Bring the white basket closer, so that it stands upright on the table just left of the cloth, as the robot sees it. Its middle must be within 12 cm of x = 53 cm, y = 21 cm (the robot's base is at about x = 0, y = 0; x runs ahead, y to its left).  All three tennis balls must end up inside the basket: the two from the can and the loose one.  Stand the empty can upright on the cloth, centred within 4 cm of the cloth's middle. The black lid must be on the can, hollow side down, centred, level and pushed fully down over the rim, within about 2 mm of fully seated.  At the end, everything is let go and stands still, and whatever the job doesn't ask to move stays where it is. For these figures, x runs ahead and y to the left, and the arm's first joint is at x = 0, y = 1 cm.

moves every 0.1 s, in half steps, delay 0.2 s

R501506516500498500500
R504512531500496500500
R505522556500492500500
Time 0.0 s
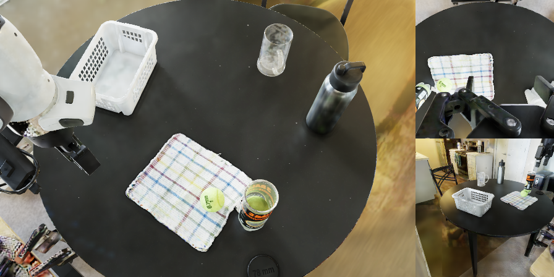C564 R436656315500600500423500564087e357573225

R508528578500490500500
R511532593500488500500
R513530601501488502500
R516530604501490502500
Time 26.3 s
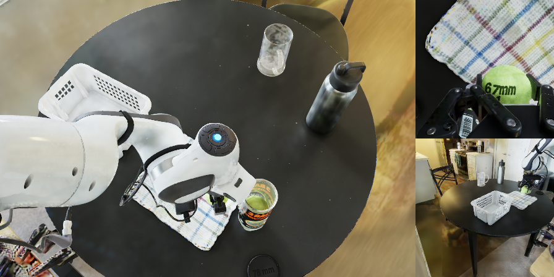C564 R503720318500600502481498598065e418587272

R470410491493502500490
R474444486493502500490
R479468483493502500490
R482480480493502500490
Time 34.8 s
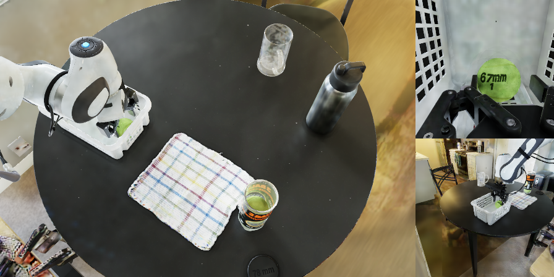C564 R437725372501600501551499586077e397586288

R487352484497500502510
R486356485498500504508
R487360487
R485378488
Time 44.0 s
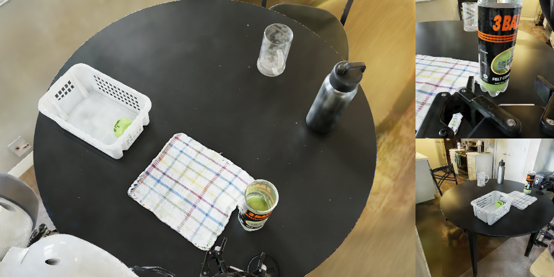C564 R521710286535526590593500464087e434596258

R530516571
R539516582
R547516586
R547516579
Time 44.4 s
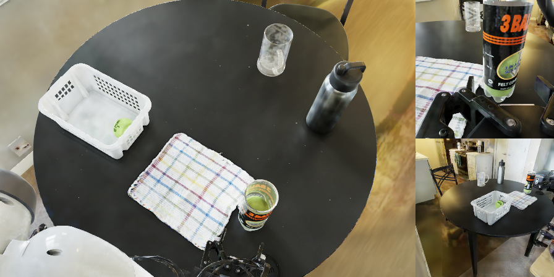C564 R521712293534526590594500465087e434596260

R549518571
R546520560
R544520553
R537520535
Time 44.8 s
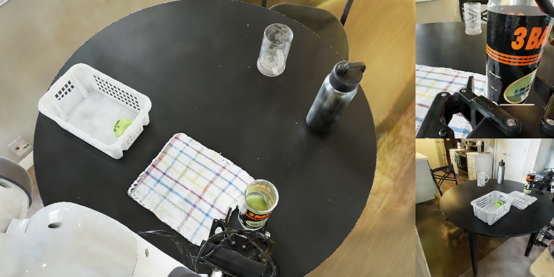C564 R525711305534526590594500465087e434597263

R530520521
R524520508500504500460
R521518503502504499460
R521516503502504499460
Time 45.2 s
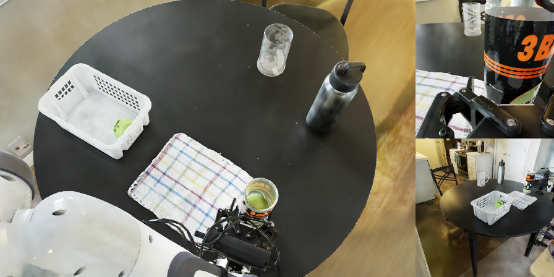C564 R527712310534526590594500465086e434598265

R515516505500502500460
R510514505500500500460
R505514504499498498460
R503514501499498498460
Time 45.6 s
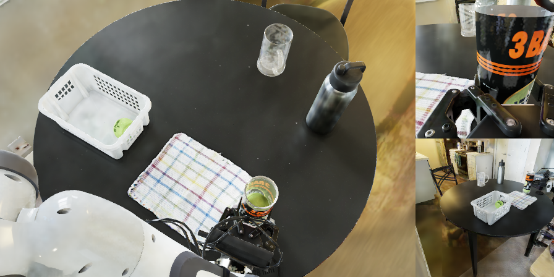C564 R530712310536526590593500463070e435599266

R500514500
R499514498
R499514498
R498514497
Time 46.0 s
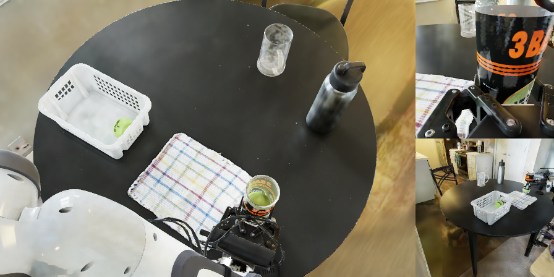C564 R530712311535525590593500463070e434599266

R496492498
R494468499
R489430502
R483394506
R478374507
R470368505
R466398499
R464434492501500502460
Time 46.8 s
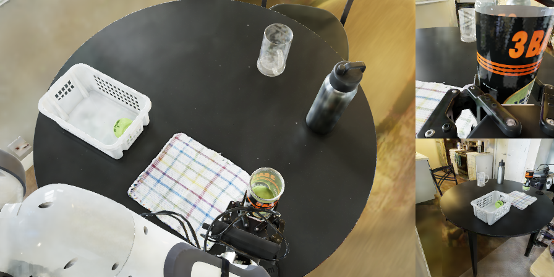C564 R532703312535526590593499464070e431595266

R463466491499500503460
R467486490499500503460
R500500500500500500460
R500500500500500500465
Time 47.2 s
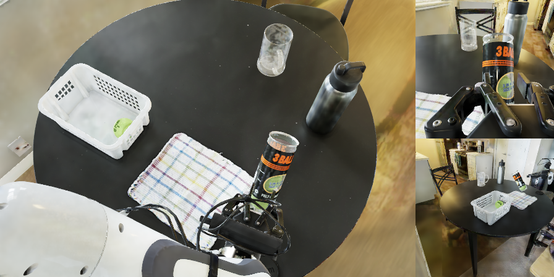C564 R531694313536525590593499463040e426590263

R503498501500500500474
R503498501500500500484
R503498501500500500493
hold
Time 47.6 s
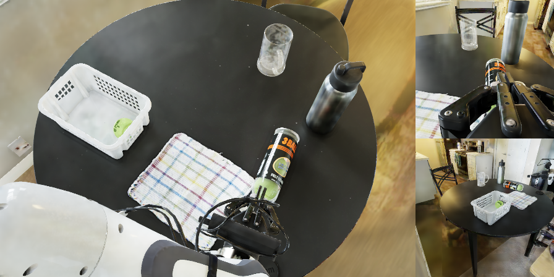C564 R531694313536525590593499463003e426590263

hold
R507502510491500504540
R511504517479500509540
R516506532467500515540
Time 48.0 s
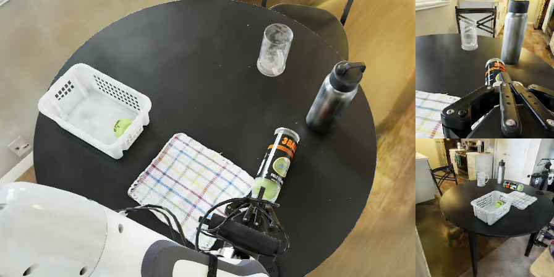C564 R531695312536526589593499462002e425589264

R517504541457500518540
R519500545453500519540
R521500544451500520540
R522504538449502521540
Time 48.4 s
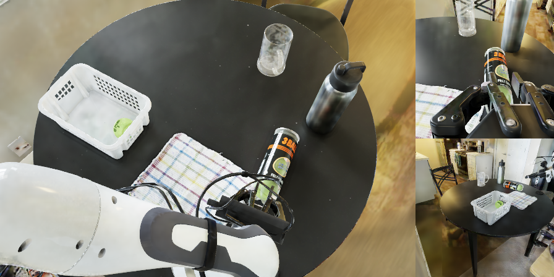C564 R533698318534546582592500462038e423589268

R525508534449502521540
R526514533449502521531
R529522534449502521523
R532532531448504522514
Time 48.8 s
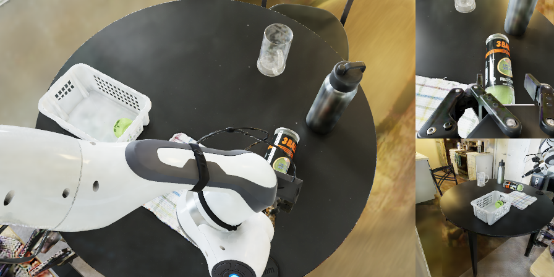C564 R535697325527569567592501462073e420589274

R535538532447504520505
R537540531447504520500
R537540531445504522500
R534540530446502523500
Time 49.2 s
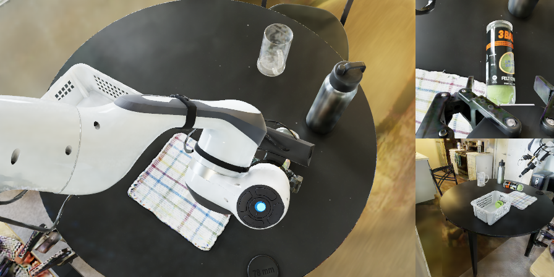C564 R538699330521584550592501460087e420593281

R534540526447502525500
R530534514460502519500
R530532509463500517500
R527530504467500515500
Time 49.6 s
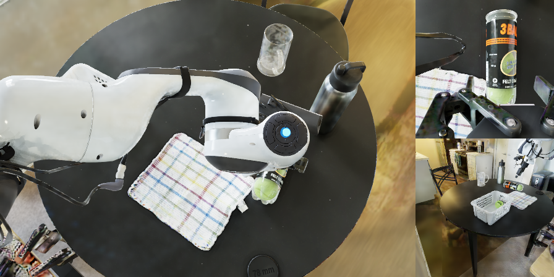C564 R540703336512595528591501459087e423603290

R523524502468500514500
R523522502471500514500
R521520499473500513500
R521520496474500512500
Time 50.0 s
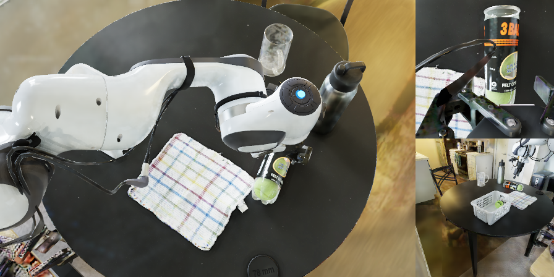C564 R542706339506599513591500458087e427614295

R523518495474500512500
R520516494478500510500
R520514490485500507500
R515512486489498505500
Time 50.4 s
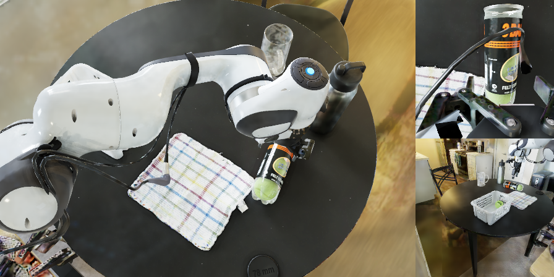C564 R544707342501600501591500458087e433624295

R510508482493498504500
R507502481495498503500
R504500481496500505500
R504498483
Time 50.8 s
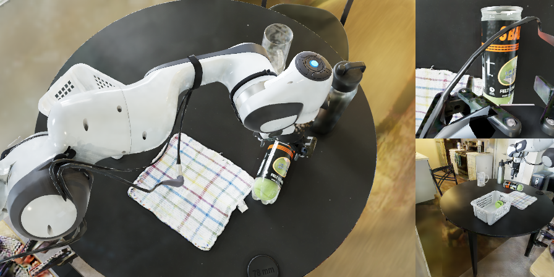C564 R545709342500600498591499458087e436630294

R502498489
hold
hold
R496502505
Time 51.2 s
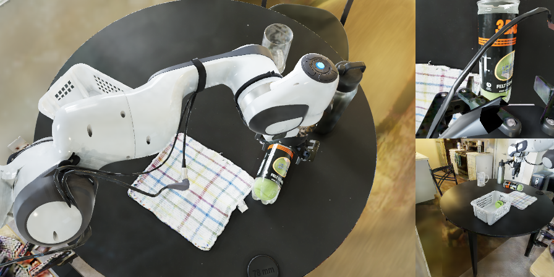C564 R546709339498600497591500458087e438632293

R496500505
R497500502
R497500502
hold
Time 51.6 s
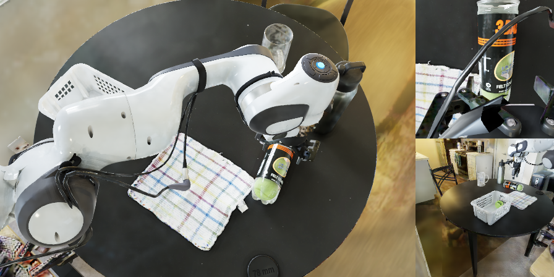C564 R546709340498600497591500458087e438633293

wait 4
R499516503
R499534506
R499554506
R502570506
R507572503
R508570502
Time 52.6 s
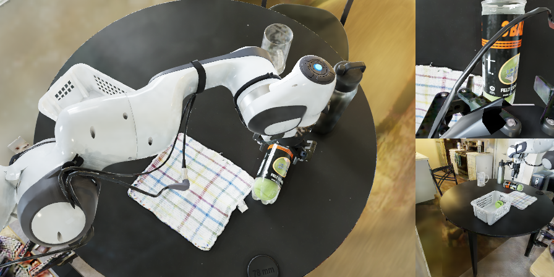C564 R544714341497600497591501458087e438634293

R509558499
R509548499
R509540499
R509534499
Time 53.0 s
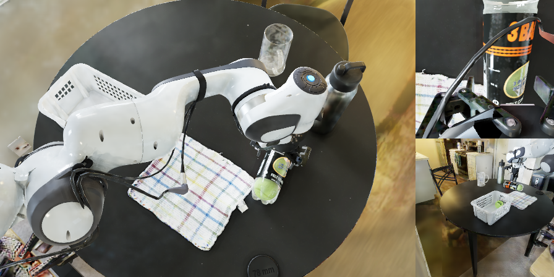C564 R544722341497600496591501458087e439638294

R509534499
R511534498
R511534498
R509536499
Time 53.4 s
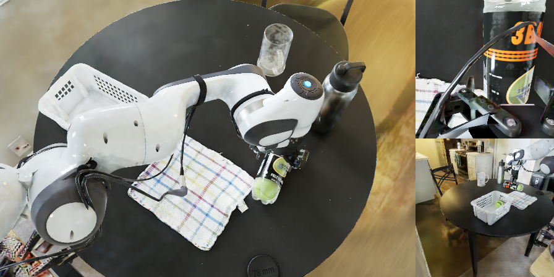C564 R544727341497600495591501458087e439640294

R509536499
R510536501
R510526501
R510518501
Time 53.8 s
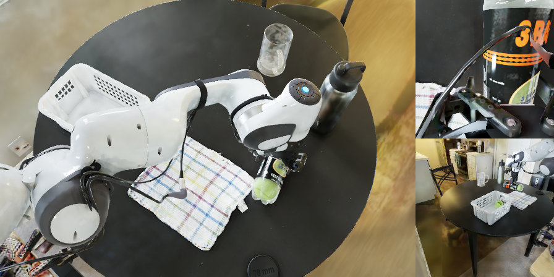C564 R544731341497600495591501458087e439642294

R511510502503500498460
R511506502505500497460
R511504502505500497460
R511506502503500498460
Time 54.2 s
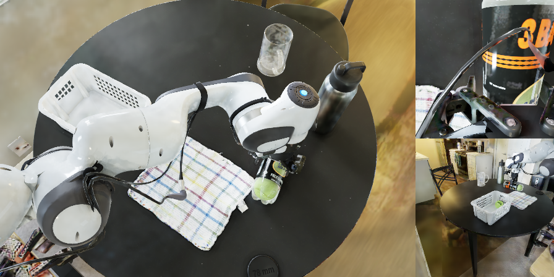C564 R544733341497600495591500458080e439643294

R507506500503500498460
R506506501504500499460
R506506501504500499460
R503506501
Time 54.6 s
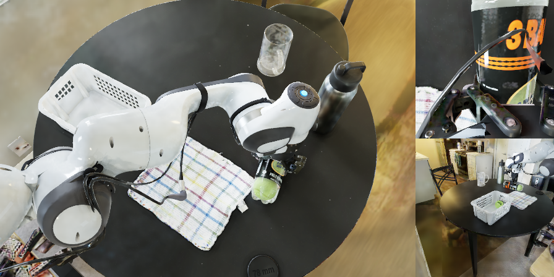C564 R545733341498600496591500458071e439643294

R500506500
R498506501
R498506501
R498484501506496498490
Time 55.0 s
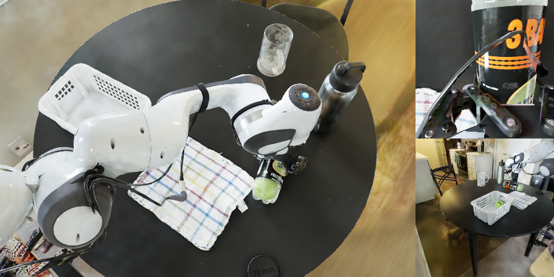C564 R545733341498600497590500457071e439643294

R497462502511494495490
R484428494519494492490
R468394487523492492490
R448366479527492494490
R430350476530490495490
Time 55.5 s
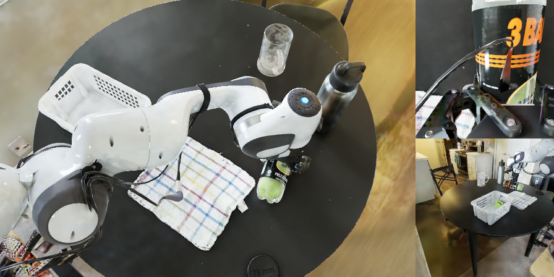C564 R549731341504600503591498459071e438638294

R423360476528492499490
R420378476526492500490
R429420482518494502490
R442452488511496502490
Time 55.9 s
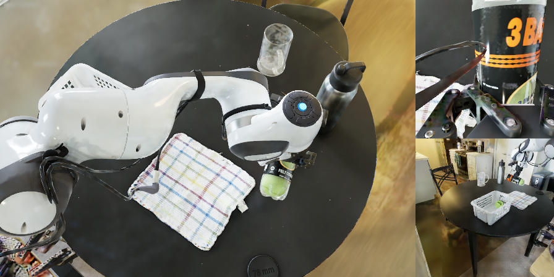C564 R546711339510598518593497463071e430617294

R455476493505498504490
R467486497
R476486499
R481482500
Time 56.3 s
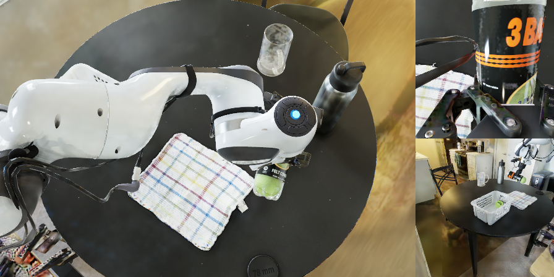C564 R542707337509597522593499464071e426608292

R486478500
R489480498
R493486497
R497496495
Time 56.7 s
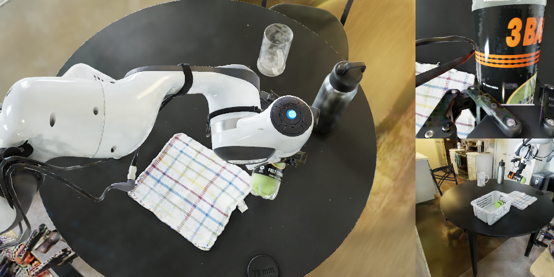C564 R540706338509597523593500464071e425606292

R499502496
R502506496
R503506498
R504504499
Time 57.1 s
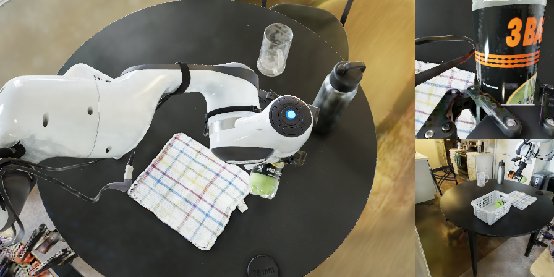C564 R539705337508597523593501464071e424605291

R504504499
R504504499
R504504499
R504504499
R504502499
R504502499
R506500501
R506498501
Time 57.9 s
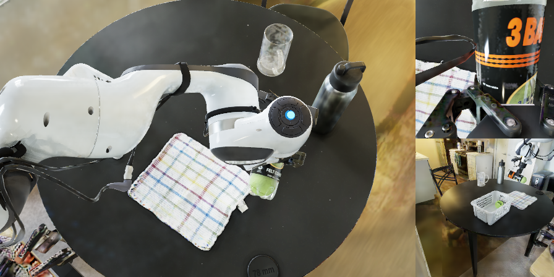C564 R539705337508597523593501464071e424605291

R504498502
hold
hold
hold
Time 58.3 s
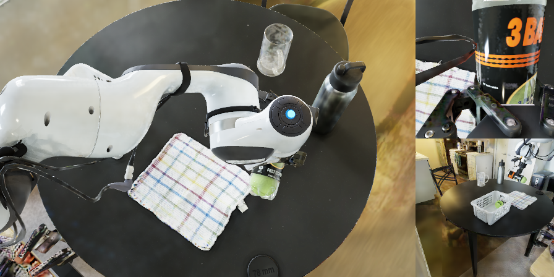C564 R539705337508597522593500464071e424605291

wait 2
R483494504500494500490
R466490510500488500490
R441482519500478500490
R417474526500472500490
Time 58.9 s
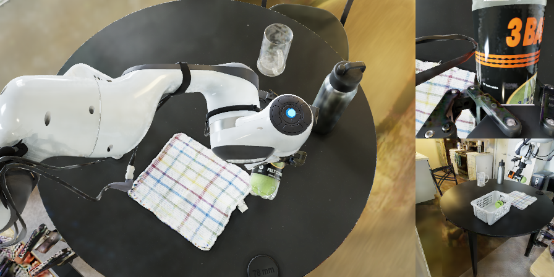C564 R539705337508597522594500465071e424605292

R398468526500468500490
R387464524501466502490
R382462520503466501490
R382464517503466501490
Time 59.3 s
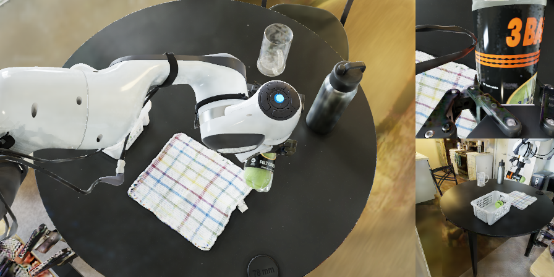C564 R532703342506598520597499477071e420602292

R381466515503466501490
R381468515503464501490
R382470517504464499490
R383470519504464499490
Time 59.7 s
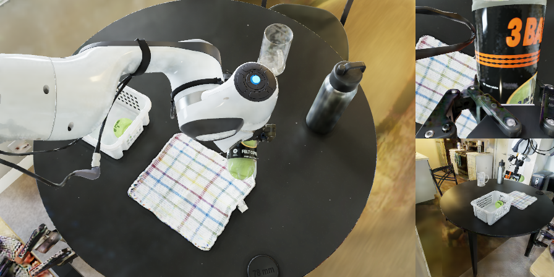C564 R518699347502598520600499493071e413595290

R382470520503464498490
R383470521503464498490
R383472521503464498490
R383474521504464499490
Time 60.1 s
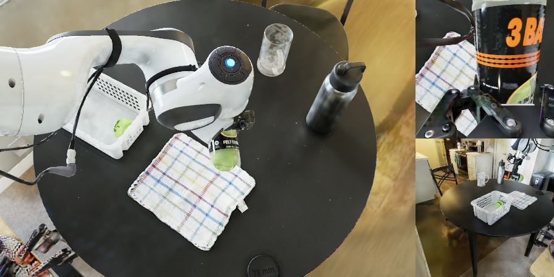C564 R505695351499598518600500509071e406589287

R384478520506464498490
R384480520506464498490
R384482520503462498490
R383484521503462498490
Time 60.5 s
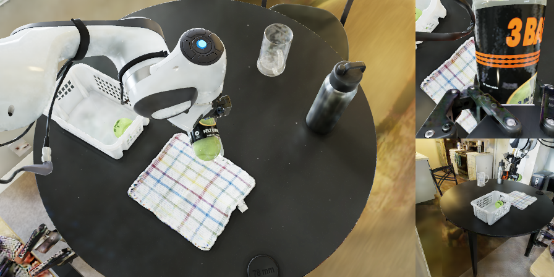C564 R491691355496599517597500525071e400584283

R384486523503462498490
R384490523504462499490
R385492522506462498490
R386494519504462499490
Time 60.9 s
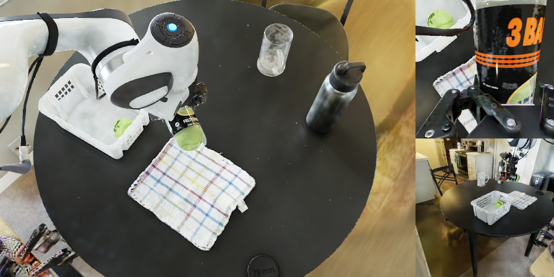C564 R478689360493599514591500541071e396580280

R386496519503462498490
R387496521503462498490
R387500521503462498490
R387502521506462498490
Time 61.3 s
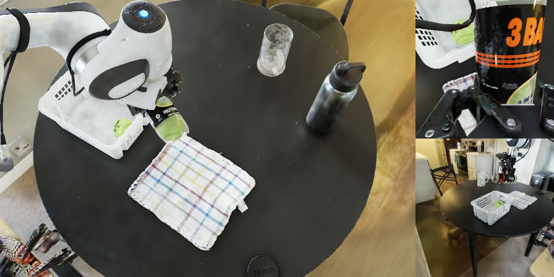C564 R464689364491599512583501556071e392578277

R389504520504462499490
R391506519503462498490
R391508519503462498490
R391510519503462498490
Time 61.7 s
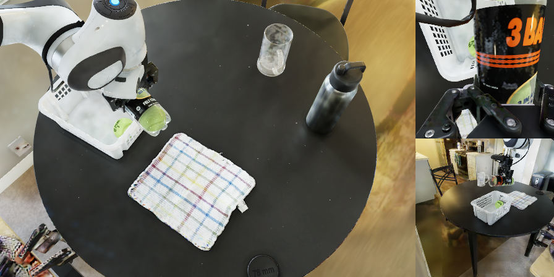C564 R450690369489599509573502569071e389577276

R393514519502462496490
R395518518502464492490
R412532515494472480490
R428546511486478468490
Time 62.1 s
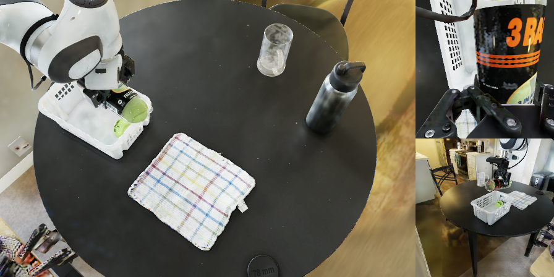C564 R434692374489599505559503581071e386577277

R445556507481488460490
R456562510479492456490
R465564513478496455490
R473564513478496455490
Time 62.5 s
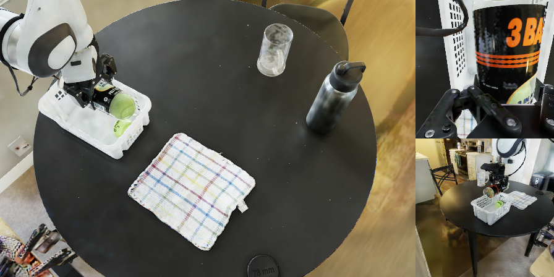C564 R427698375507600493552502586071e382578280

R489556512478498455490
R502550506475498454490
R517538496475498454490
R528530491474498453490
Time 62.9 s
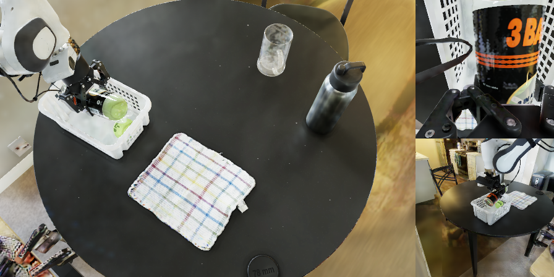C564 R425705375527595483551501586071e378582287

R537512483477498460490
R542498480481498467490
R542480477490498480490
R541468475493498490490
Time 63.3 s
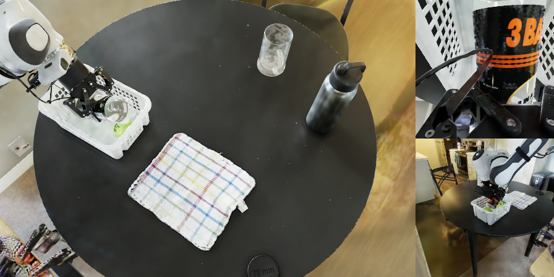C564 R430709372548583471552500586071e374587295

R531444475498496501490
R520422475504496509490
R500394481512494526490
R483372485518492538490
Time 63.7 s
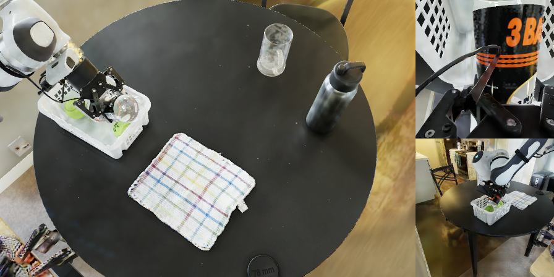C564 R440703369554578467554498584071e375586293

R469376485523492550490
R459388484527492556490
R454408485528490558490
R452426486528490558490
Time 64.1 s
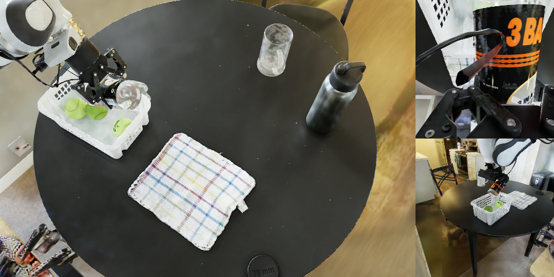C564 R442684370541588476554498584071e379579282

R454446487527490552490
R453458490523490547490
R457480490516490532490
R461496492509490521490
